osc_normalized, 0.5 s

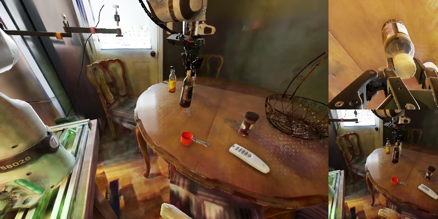R 609 206 236, 9 4 -100, -11 99 3, 34. Camera 255 -316 412, 31 78 -55, 93 -37 1

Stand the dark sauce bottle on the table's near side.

[-0.495, 0.350, -0.113, -0.005, -0.001, 0.219, 1.00]
